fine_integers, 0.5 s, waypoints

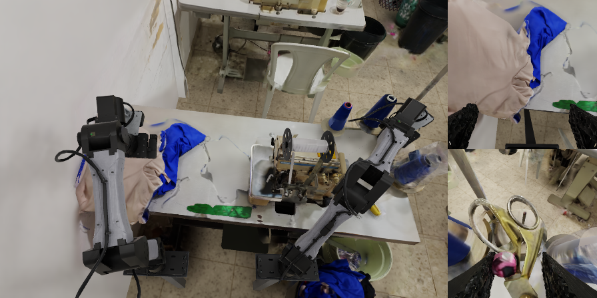R 435 -646 206, 37 -68 -63, -88 -48 0, 48. L 271 263 309, 44 -1 -90, 0 -100 1, 94. Camera -138 17 988, 52 -1 -85, 2 -100 3
43473,-64637,20564,21515,-12734,10152,4760,27131,26275,30873,30523,83,7159,9400

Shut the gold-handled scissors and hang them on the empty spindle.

43923,-65626,19173,21564,-12704,10164,4053,27123,26262,30884,30518,76,7161,9400
